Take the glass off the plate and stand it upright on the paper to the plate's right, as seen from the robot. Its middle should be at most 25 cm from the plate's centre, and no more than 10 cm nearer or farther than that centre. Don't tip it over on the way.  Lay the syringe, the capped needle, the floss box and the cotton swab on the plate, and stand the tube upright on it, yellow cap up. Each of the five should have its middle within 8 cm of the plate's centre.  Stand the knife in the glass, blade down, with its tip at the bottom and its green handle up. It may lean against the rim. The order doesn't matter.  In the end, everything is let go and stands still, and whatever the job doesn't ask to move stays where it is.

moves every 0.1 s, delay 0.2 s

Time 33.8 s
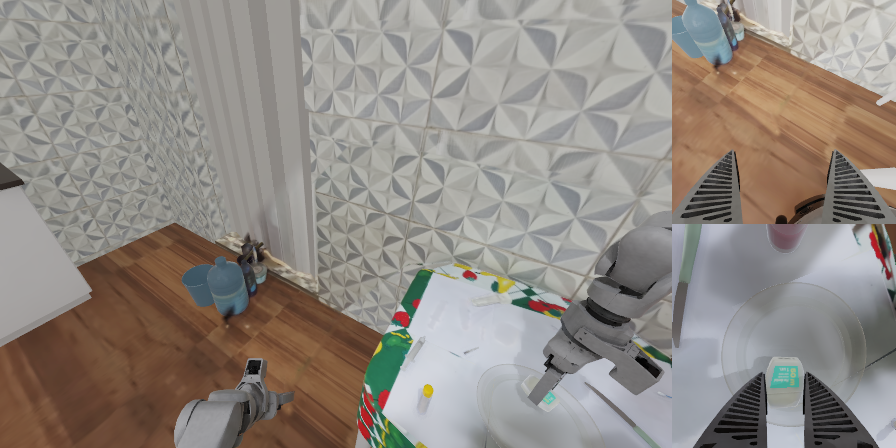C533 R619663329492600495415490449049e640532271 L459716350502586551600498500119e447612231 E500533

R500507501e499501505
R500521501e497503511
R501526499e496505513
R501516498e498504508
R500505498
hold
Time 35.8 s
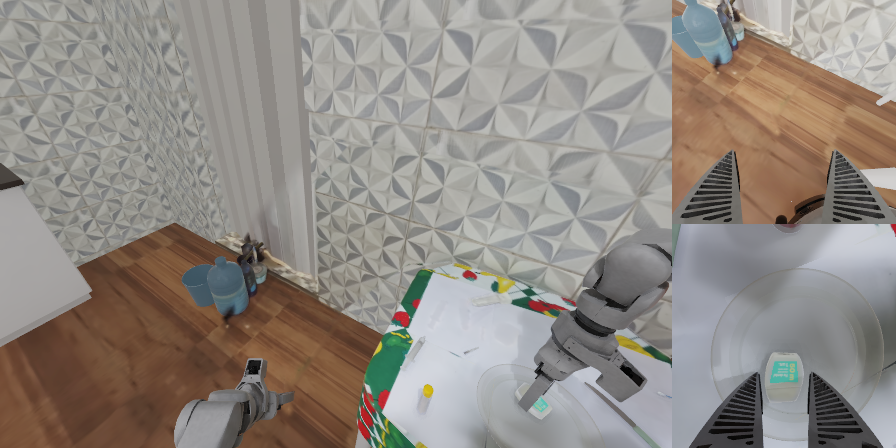C533 R618672329491599495415490449062e639534275 L459716350502586551600498500119e447612231 E500533

hold
R501494500
R500488501
R500484502
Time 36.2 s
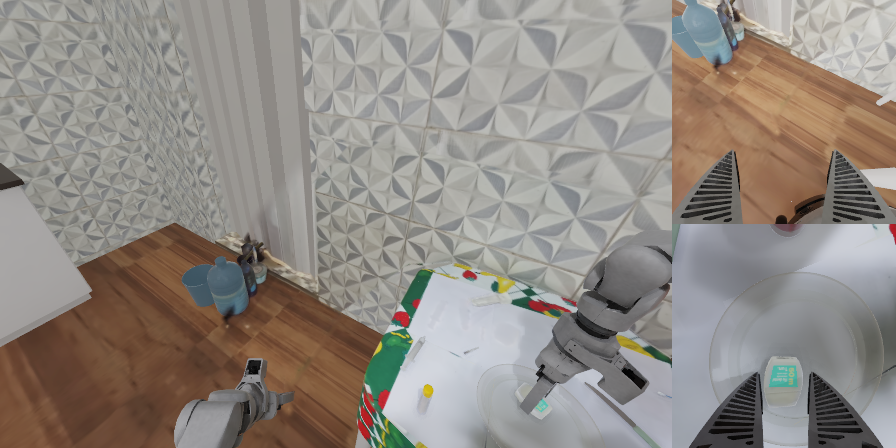C533 R619671328492599494415490449062e639534274 L459716350502586551600498500119e447612231 E500533

R500483502
R499483502500500501460
R499484502500500501460
R500484502501500500468
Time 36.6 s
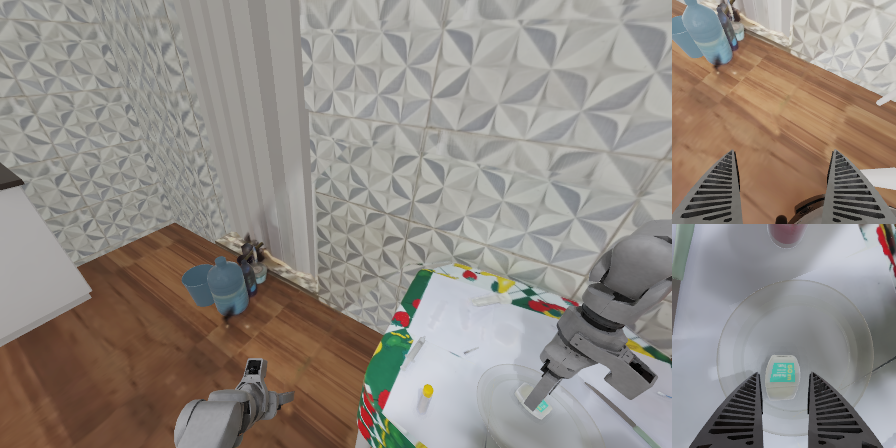C533 R619665328492599493415489449032e640532272 L459716350502586551600498500119e447612231 E500533

R499483502501500500493
R499483503
R499484503
R499484502
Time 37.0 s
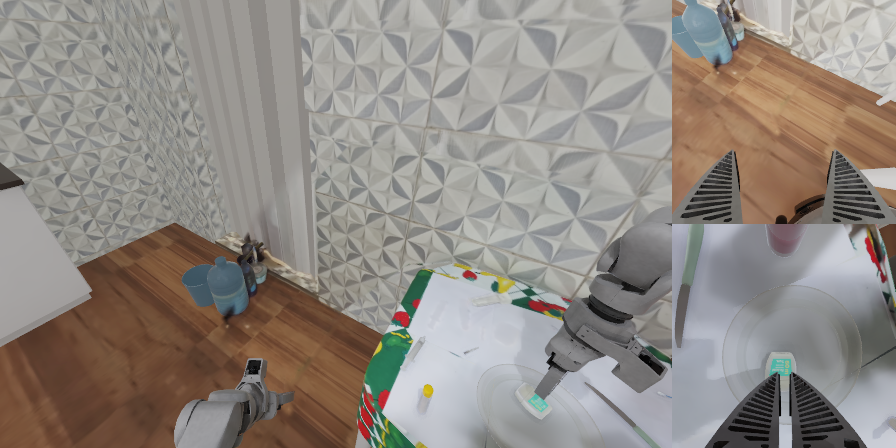C533 R619659328492599494415490449012e640531269 L459716350502586551600498500119e447612231 E500533

R499483502
R500489502
R500495502
hold
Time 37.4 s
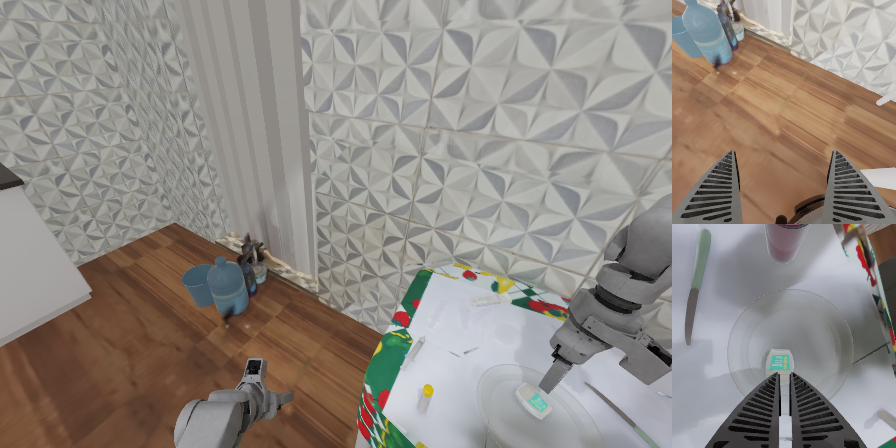C533 R619654329492599494415490449012e640530268 L459716350502586551600498500119e447612231 E500533

hold
hold
R504502503e500500501
R518506511502500498500e499501504
R537513521504500495500e499502506
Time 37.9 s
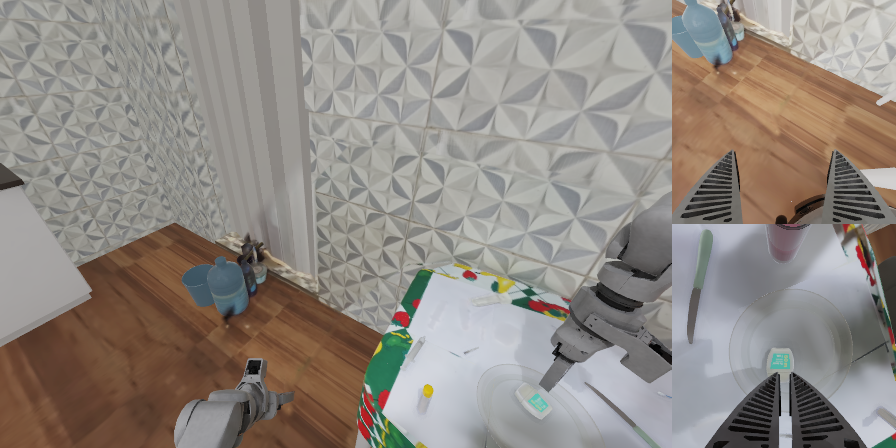C533 R619654328492599494415489449012e640530268 L459716350502586551600498500119e447612231 E500533

R554517527505498493500e498504509
R569520527504496491500e497506512
R579520524503493490500e496509514
R585519516501489489500e496511514
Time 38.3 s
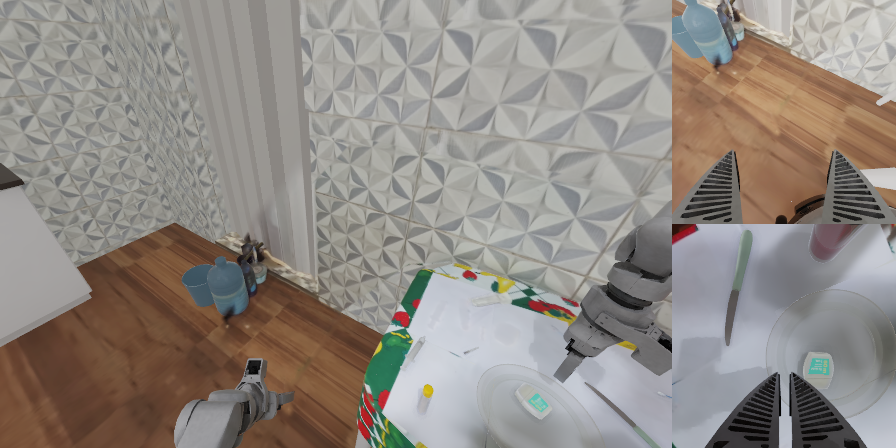C533 R640660339501600500416501447012e640532271 L459716350502586551600498500119e447612231 E500533

R585516507498487488500e495513514
R582512499494485487500e495516515
R576509489491483488500e494517514
R568507479488483489500e495517511
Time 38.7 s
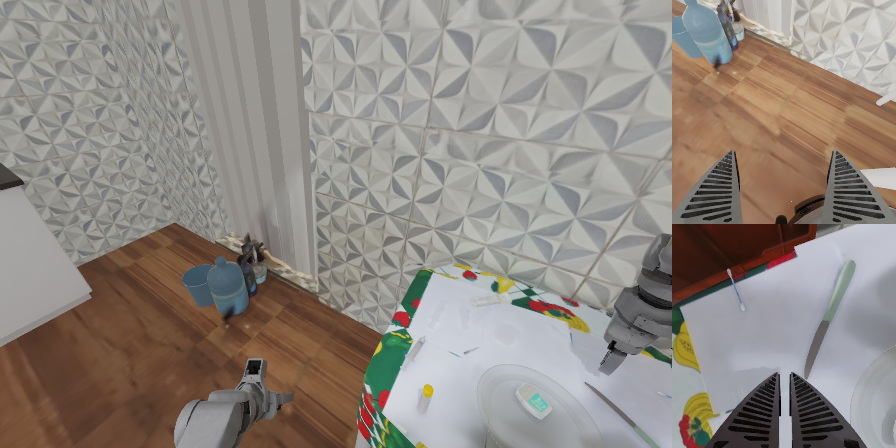C533 R679665343521598499430514430012e638537277 L459716350502586551600498500119e447612231 E500533

R558503476487485491500e495517510
R545500476487487493500e495516508
R533499480489490494500e496513505
R518500488493494497500e498508503
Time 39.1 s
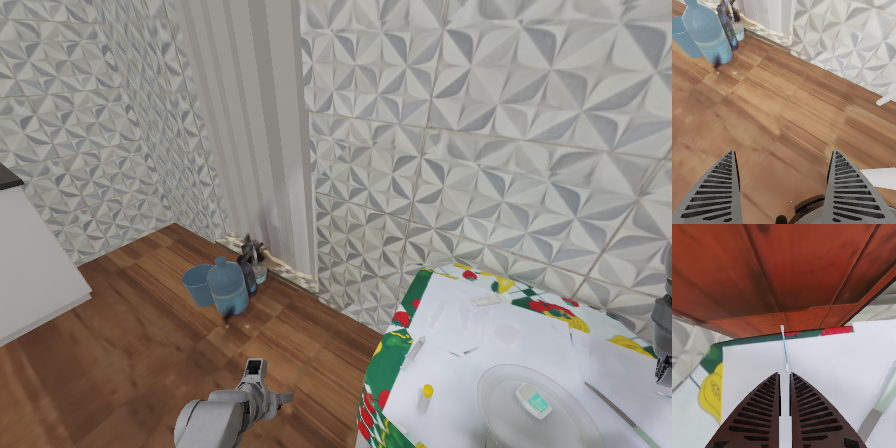C533 R702665334535593488447509416012e636542280 L459716350502586551600498500119e447612231 E500533

R505501495497497499500e499504502
hold
R498501501
hold
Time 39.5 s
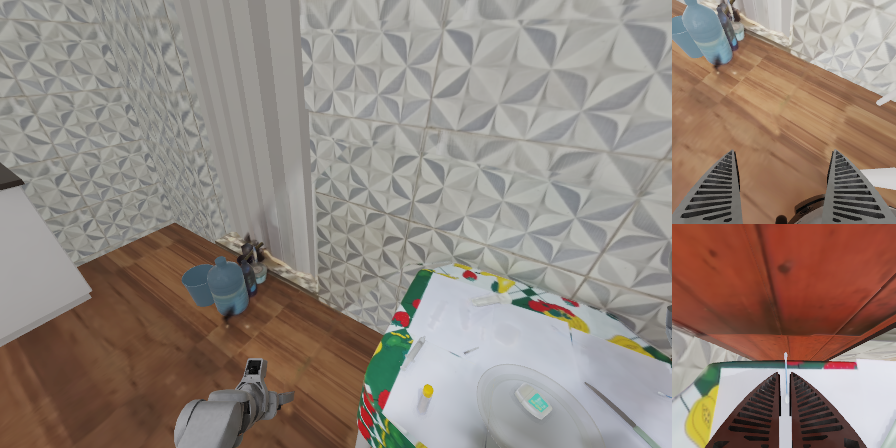C533 R704666331537592485451506413012e635544281 L459716350502586551600498500119e447612231 E500533

hold
R500508501e498504503
R499522501500498500500e494511509
R496527501e493513510
R496517501e496508506
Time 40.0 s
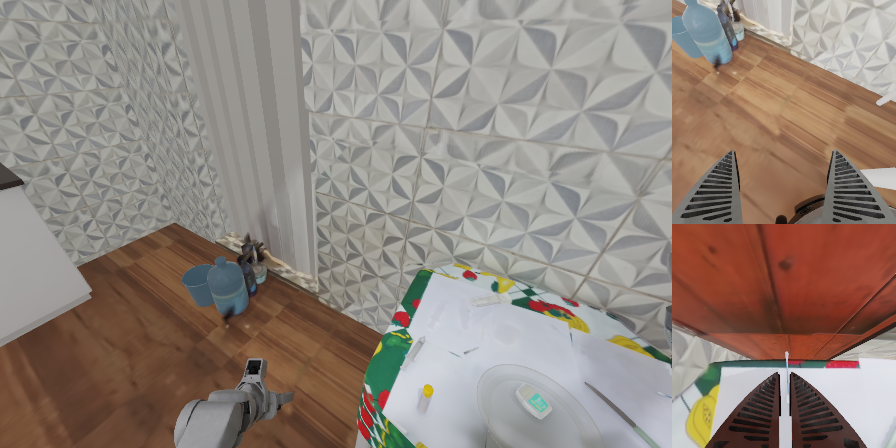C533 R705669332538592486451507413012e634546282 L459716350502586551600498500119e447612231 E500533

R498507499
R498503499
R498502500
R497502500
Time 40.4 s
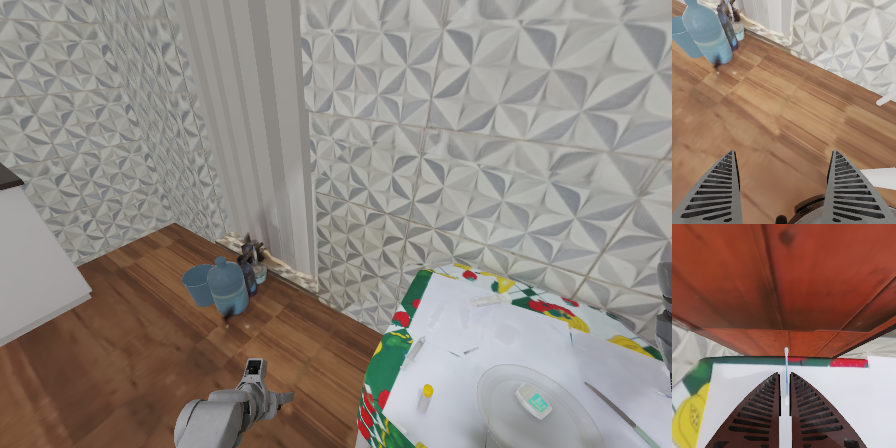C533 R704672332538591486452507413012e633548284 L459716350502586551600498500119e447612231 E500533

R497502500
R498501500
hold
hold
hold
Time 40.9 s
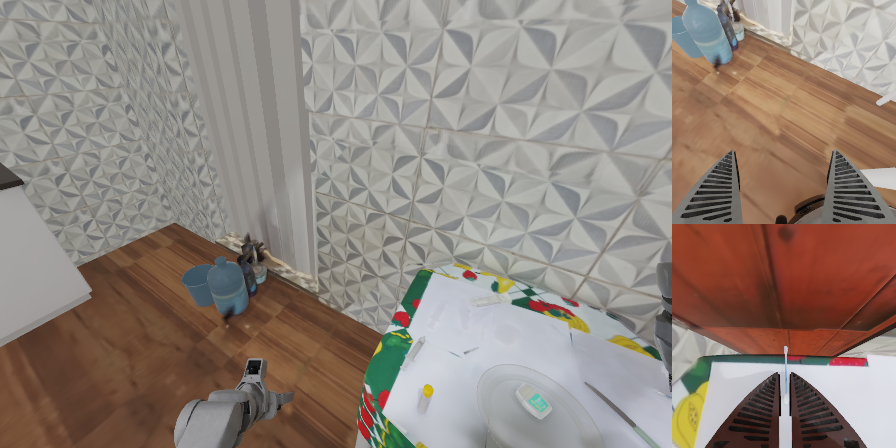C533 R704673332538592486452506412012e633549284 L459716350502586551600498500119e447612231 E500533

R499502499
R499503499
R500503498
R500503499
R500502500
R499502501
R500501501501500500494
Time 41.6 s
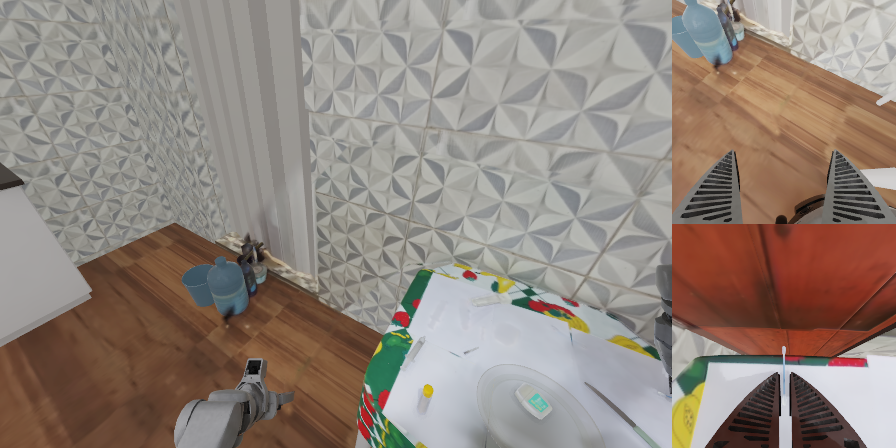C533 R704674332538591486452506412012e633549284 L459716350502586551600498500119e447612231 E500533

R500501501501500500494
hold
hold
hold
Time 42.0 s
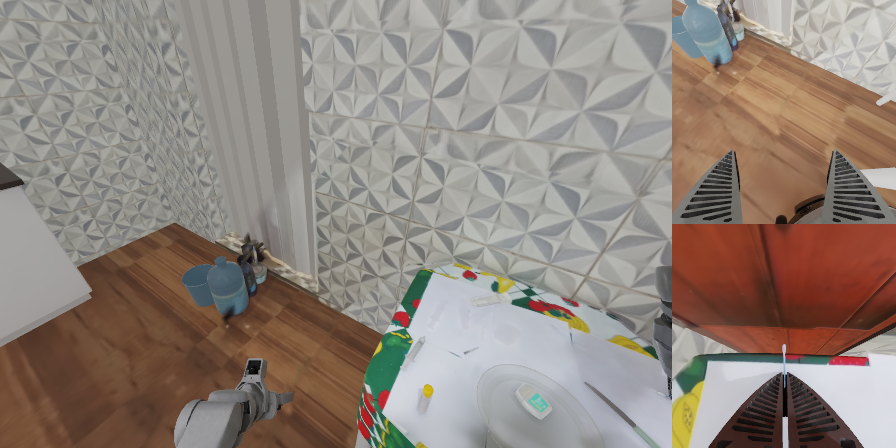C533 R704675332538592486452506412001e633548284 L459716350502586551600498500119e447612231 E500533

hold
R497499500
R493498500
R492497499
R493497499
R497492499e505495492
